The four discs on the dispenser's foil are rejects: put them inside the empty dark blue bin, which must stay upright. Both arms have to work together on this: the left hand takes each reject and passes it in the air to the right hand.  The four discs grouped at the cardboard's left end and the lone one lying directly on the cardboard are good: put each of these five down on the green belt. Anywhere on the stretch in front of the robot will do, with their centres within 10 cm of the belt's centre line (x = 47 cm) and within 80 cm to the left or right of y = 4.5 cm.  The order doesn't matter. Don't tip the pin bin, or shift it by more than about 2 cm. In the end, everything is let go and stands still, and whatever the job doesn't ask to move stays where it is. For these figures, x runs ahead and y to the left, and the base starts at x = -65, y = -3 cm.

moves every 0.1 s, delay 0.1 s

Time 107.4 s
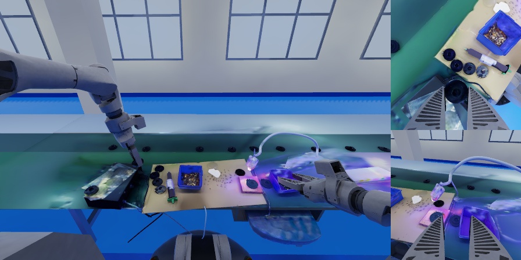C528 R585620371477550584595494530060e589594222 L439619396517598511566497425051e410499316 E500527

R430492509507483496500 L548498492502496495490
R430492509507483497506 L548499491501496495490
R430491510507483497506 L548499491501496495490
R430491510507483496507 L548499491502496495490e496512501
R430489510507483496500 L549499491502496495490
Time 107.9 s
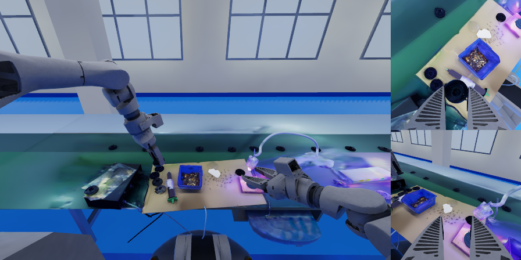C528 R548618375456543579582484555066e591594226 L464616393526595517571493430051e408501315 E500527

R431488510508484496505 L545501491501496495490
R432487510508484496500 L544500492502497495490
R436487510508485496500 L542498495502497495490
R439487511507485496500 L538498496502497496490
R449489510505489498500 L531498499502499498490
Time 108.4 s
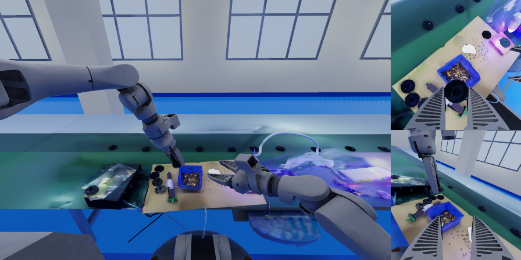C528 R513615378438538568563472573070e593596240 L485615389532592521575489435051e409505316 E500527

R459488510504493499500 L527498499501500498490e511495506
R471491507503497499500 L521497499e510494505
R481494507 L515494502
R492496504 L509496502
R498497503 L505498502
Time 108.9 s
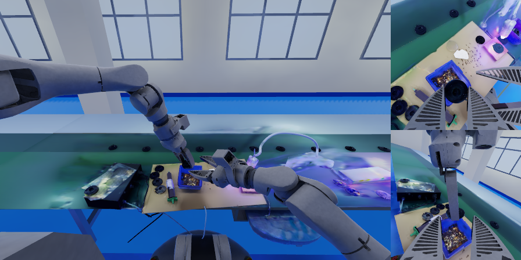C528 R500612381434536566558469575070e590598250 L493615388533592522575488435051e412504318 E500527

R501499502 L503498503
L502498502
L502498502
L501498502
hold
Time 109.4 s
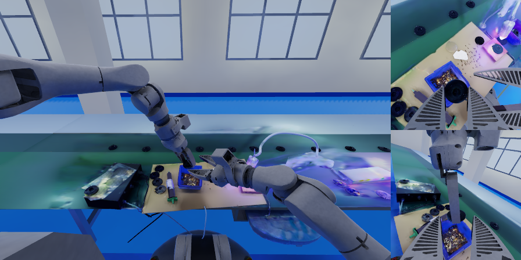C528 R500611381434536566558469575070e589599251 L494615388533592522575488435051e412504318 E500527

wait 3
R495502505
R489505510
R485506512
R485505514
R486504513
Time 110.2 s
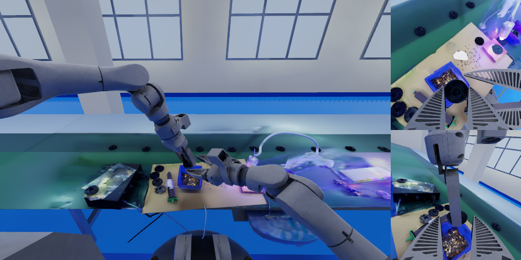C528 R495614386434537566558469575070e586599254 L494614388533592522575488435051e412504318 E500527

R488503511
R491501508
R493500506
R496500503
R497499500
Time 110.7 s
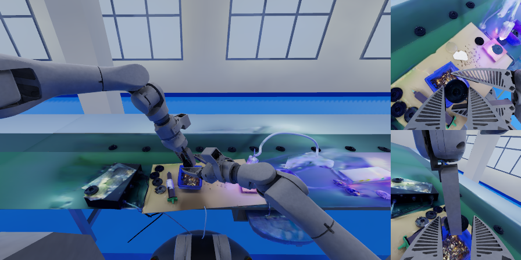C528 R492616390434537566558469575070e583600258 L494614388533592522575488435051e412504318 E500527

R498499499500499501460
R498499499500499501460
R499499499500500500476
R499500499500500500476
R499500499500500500476
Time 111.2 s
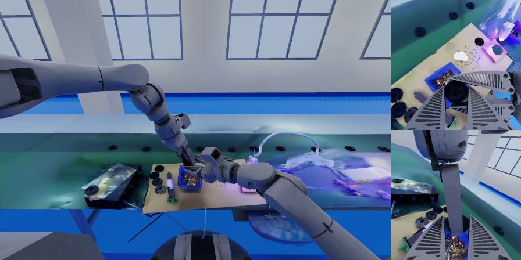C528 R492616389434536566558469575055e583600258 L494614389534591522575488435051e412504318 E500527

hold
hold
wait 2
L500501500500500500514
L500501500500500500513
L500501500500500500511
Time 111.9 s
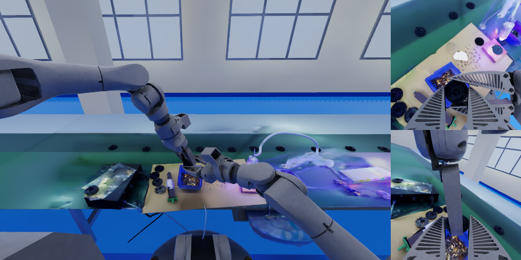C528 R491615389434536566558469575055e583600258 L494614389534592522575488435060e412503318 E500527

hold
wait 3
L497491498
L494483496
R511501498 L481479493
R522502495 L471479492500500501500
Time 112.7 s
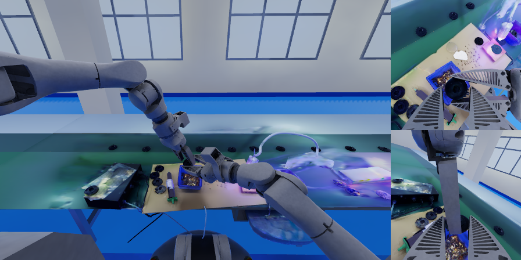C528 R492616389434536566558468575054e585600256 L491610387534592522575488435061e409502316 E500527

R539504492499502501490 L456488491499501503500
R549507487498504502490 L447494491499503504500
R559510483497509503490 L442502490498504505500
R563512481495513504490 L442506489497504505500e484493482
R565513481494515504490 L442508489497504505500e486492483
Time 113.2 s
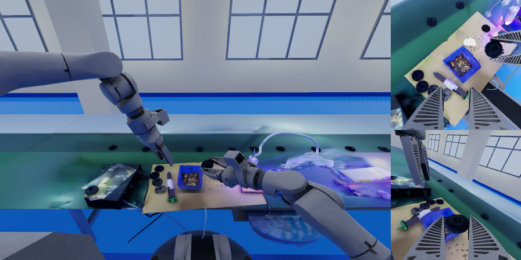C528 R518616385441535573568473568054e591597242 L464611382527595517572492431061e400500307 E500527

R565512481494515504490 L444503493499504505500
R565512481494515505490 L445504492499503505500
R565513482494515505490 L444507490498503505500
R566512484494515505490 L444506491498504504500
R567510485495515505490 L446505493498504504500
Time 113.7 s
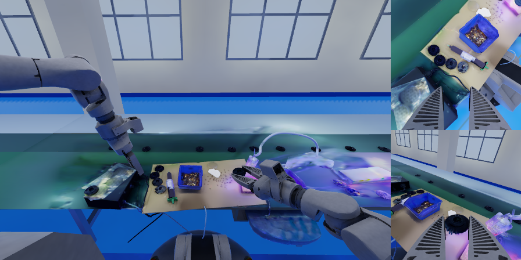C528 R551620377459538583585483549054e589594223 L434616377518598512567496426061e393499300 E500527

R567510486495516505490 L446505493498504504500
R567509487495516506490 L446505494499504505500
R568508488495516506490 L446505494499504505500
R568509488495516505490 L446506494499504504500
R564509489495515505490 L451508495499503503500
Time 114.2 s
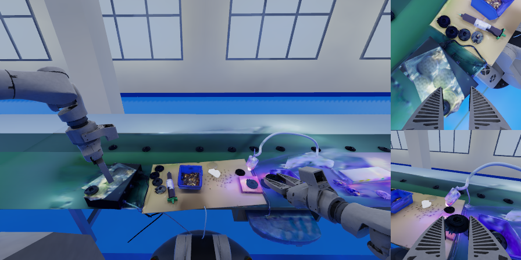C528 R585623371480541589597494525054e585593214 L405621372509599506561499421061e389499294 E500527

R561508490495514504490 L457509496499502503500
R551506493497510503490 L468513497
R542503495498506502490 L476515498
R529501497 L487516497
R520500499 L495515498
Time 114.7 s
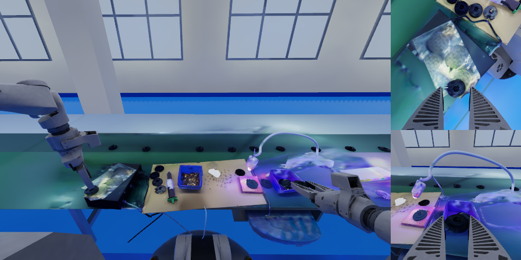C528 R608627367491546588599499510054e584593215 L390627370506600505560501420061e388502293 E500527

R510499500 L500509500
R504497501 L502503500
R501496502 L502499502
R501496501 L502499502
R502496501 L502499502
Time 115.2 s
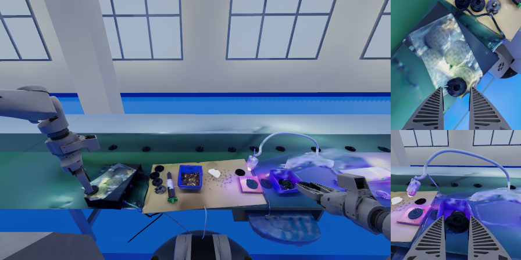C528 R611627367491546588599499510054e585593216 L389630370506600505560500420061e388503293 E500527

R501498501 L502499502
hold
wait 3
R499503511499500500490 L501503499
R497506521497501500490 L502507499
R495513532494501500490 L502510498
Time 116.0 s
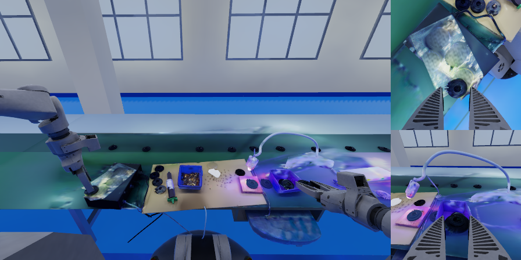C528 R611628371491547588599500510054e587594221 L390630370506600506560501420061e388504294 E500527

R496517539492501499490 L501511498
R497520540493501498490 L501509498
R499520538496501498490 L500508499
R501520531 L500507500
R501517525 L500506500
